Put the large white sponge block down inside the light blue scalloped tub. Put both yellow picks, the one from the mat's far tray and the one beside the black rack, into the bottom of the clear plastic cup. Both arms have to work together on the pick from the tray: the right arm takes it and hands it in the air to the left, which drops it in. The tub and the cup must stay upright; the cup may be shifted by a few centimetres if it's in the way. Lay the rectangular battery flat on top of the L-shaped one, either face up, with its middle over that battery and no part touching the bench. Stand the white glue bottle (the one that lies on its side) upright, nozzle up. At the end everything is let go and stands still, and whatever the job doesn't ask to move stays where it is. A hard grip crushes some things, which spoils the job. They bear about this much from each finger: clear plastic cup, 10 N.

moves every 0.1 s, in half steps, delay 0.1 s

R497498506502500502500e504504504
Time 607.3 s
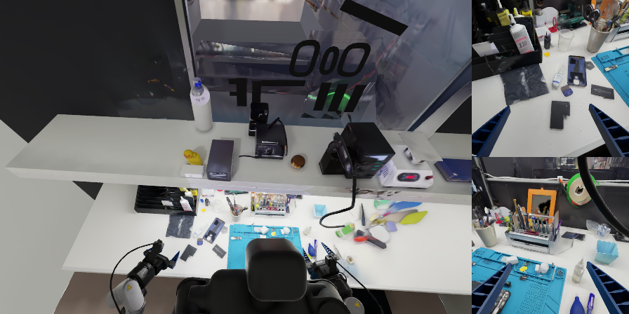C551 R597768320476528593597499525101e583732199 L416772318530559575593498464101e433745217

R484490526509498507500e513514511
R466482549517494512500e528528523
R450478571524492518500e542538536
R438480584524490522500e551546552
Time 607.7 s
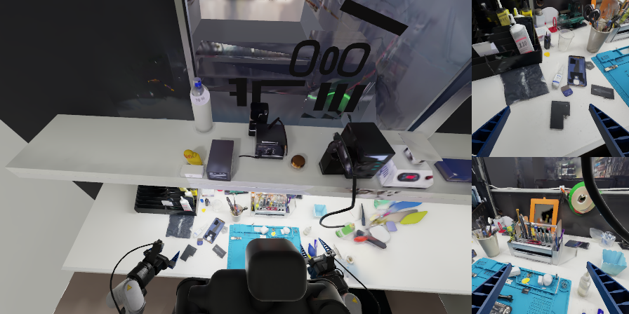C551 R592764329472515595596503527101e588736204 L416772318530559575593498464101e433745217

R422486592520490524500e558552565
R412498594514488525500e562552579
R398518592506484522500e565548592
R389540585497482514500e566542602
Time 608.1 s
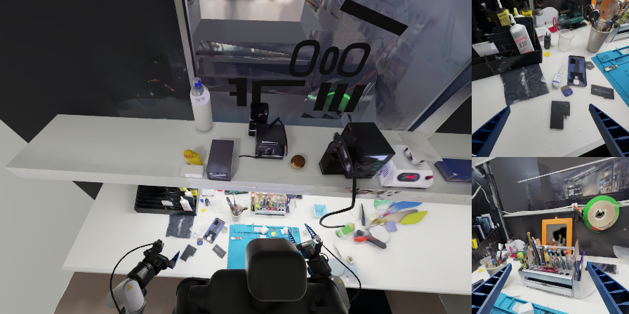C551 R576765348465500594593515535101e600745218 L416772318530559575593498464101e433745217

R382564569486480505500e562532609
R382588551479476494500e557520611
R393606532474474482500e553510612
R413620514471474473500e548498608
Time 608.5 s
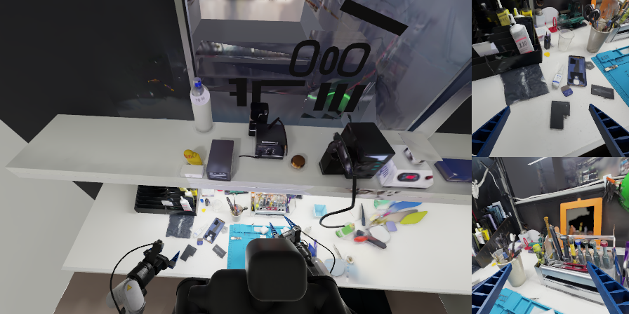C551 R554783359452515587587518545101e611749239 L416772318530559575593498464101e433745217

R438624498471474465500e541490601
R467620489472476462500e537482591
R492606483478478462500e529480576
R510588483483482465500e522480560
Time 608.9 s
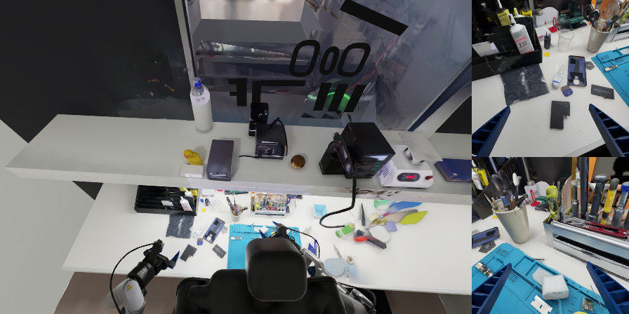C551 R546808357447544572582506557101e618747256 L416772318530559575593498464101e433745217

R517566486485488473500e514484543
R513538493492492483500e508490525
R506512497497496494500e503494510
hold
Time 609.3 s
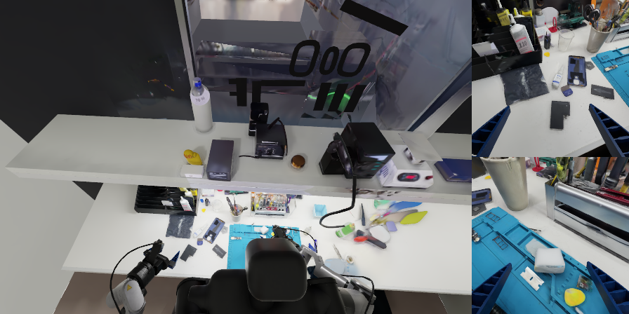C551 R549817354449556566579500561101e621745263 L416772318530559575593498464101e433745217

hold
hold
hold
R498504504500502500462
